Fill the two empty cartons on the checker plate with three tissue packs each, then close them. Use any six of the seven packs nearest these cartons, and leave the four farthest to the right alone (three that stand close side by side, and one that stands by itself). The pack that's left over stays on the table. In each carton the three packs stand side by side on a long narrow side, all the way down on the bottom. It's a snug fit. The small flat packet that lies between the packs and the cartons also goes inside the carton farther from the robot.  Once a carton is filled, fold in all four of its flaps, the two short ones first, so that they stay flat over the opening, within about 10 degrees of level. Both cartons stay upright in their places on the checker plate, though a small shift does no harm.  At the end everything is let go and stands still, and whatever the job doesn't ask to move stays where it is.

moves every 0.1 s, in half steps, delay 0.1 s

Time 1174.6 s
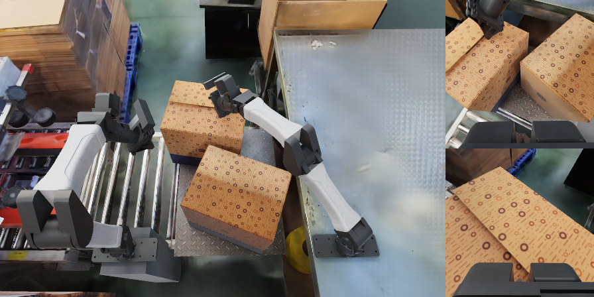C562 R497723411461571559582498557000 L444693354561574529543500410000

R510480497 L500502503
R516470491 L498502504
R521476484495500496500 L498502504
R526492478491500494500
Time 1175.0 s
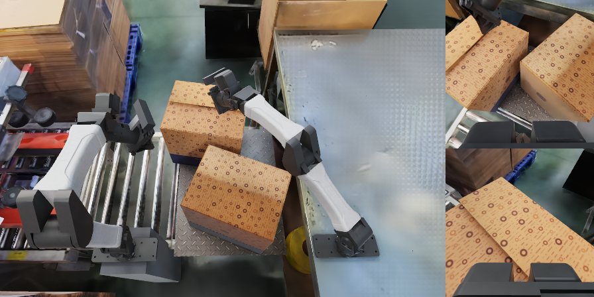C562 R496719411460570559582498557000 L444693354561574529543500410000

R526480478494500495500
R520454487
R517436492
R514430495505502506500
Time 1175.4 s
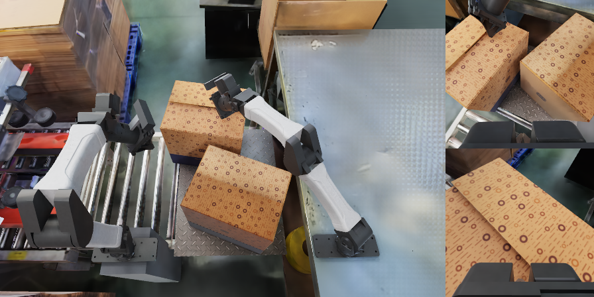C562 R499721408463575555582498557000 L444693354561574528543499410000

R514436495504502505500
R514446495
R512456496
R514464495 L500498503
